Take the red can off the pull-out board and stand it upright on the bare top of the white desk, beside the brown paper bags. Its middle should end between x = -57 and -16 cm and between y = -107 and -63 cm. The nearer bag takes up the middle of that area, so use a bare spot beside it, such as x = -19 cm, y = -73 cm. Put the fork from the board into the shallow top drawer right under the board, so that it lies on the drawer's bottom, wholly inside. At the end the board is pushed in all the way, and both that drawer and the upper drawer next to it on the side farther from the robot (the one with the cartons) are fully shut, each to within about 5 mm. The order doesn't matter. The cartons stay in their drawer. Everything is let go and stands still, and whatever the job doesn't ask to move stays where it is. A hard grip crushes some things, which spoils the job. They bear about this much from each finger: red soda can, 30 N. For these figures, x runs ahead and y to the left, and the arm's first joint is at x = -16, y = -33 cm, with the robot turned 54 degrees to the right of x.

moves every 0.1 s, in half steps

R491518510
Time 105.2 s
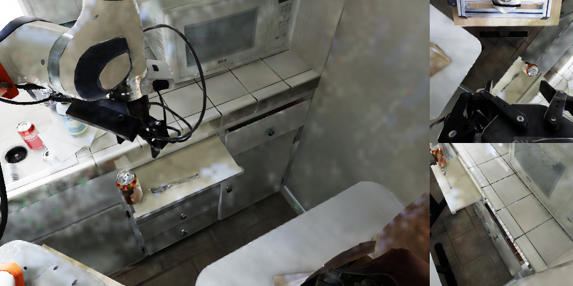C551 R459648365495600492410499543087e412584262

R481538517502502498500
R464574534504504498500
R449602549506508496500
R437626559506510496500
R430640564506510496500
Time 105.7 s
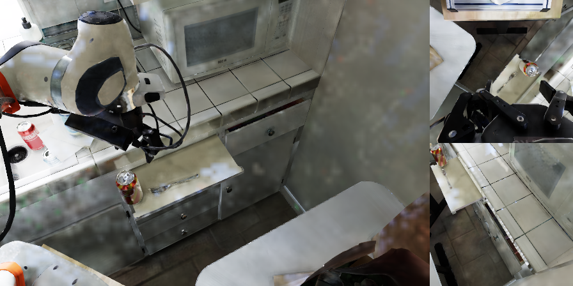C551 R453663372497600494410500544087e413583264

R428644566506510496500
R428646566506512498500
R432636562506512498500
R439626559506512498500
R447606551506510500500
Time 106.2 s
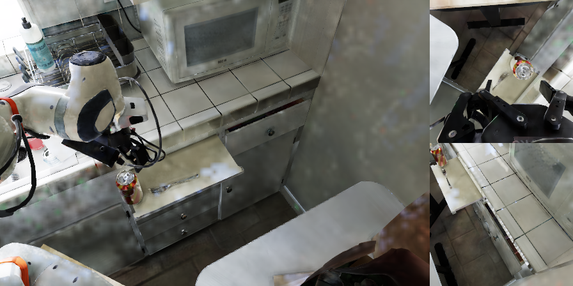C551 R442686381500600498412501548087e415579274

R453588545506510500500
R466564536504508500500
R472548531504508500500
R483526521504506502500
R487514515
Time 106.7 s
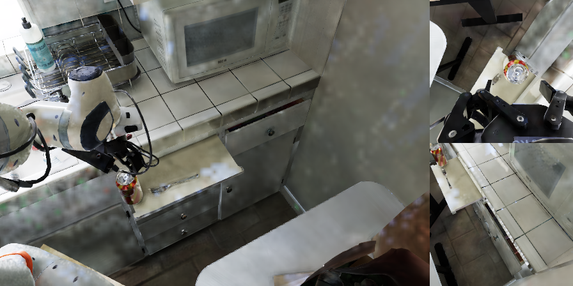C551 R436699387500600499413501550087e418577284

R491504510
R493500510
R494498508
R494498508
R494500506
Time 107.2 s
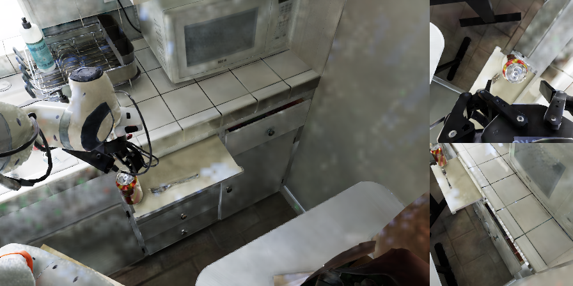C551 R435700388499600500414499551087e418577285

R494500504
R496500502
hold
hold
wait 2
R498528504
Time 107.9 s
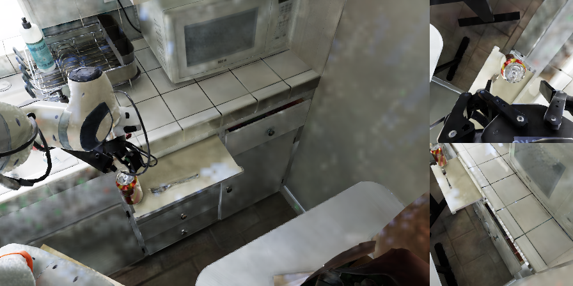C551 R435700388499600501415499552087e419576286

R496554506
R496586508
R496608508
R500616506
R504614504
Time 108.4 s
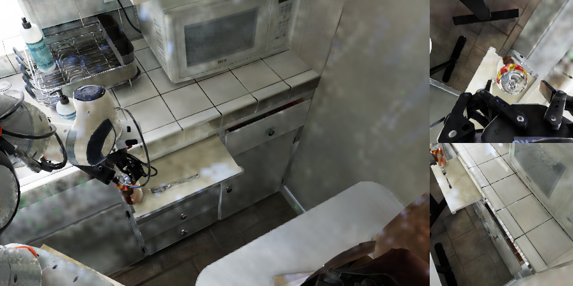C551 R432714389498600502415498552087e422576296

R510594503
R512572503
R512544505
R512522505
R512506505498498496476
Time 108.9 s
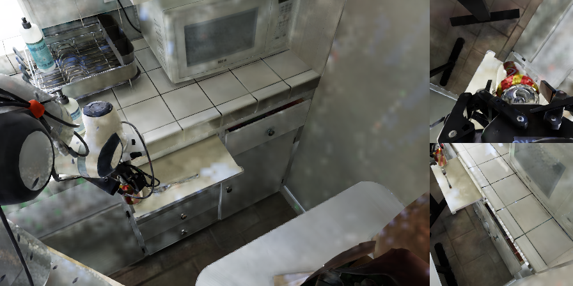C551 R432726389498600501415498553086e427577309

R512500507498498496476
R512498507498498496479
R510498505498498496488
R506498502
R502500500
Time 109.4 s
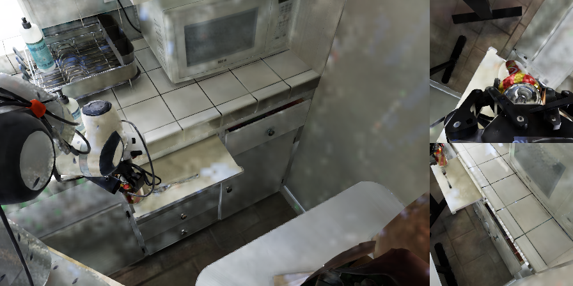C551 R434725390500600501415499552065e427577309

hold
hold
hold
hold
hold
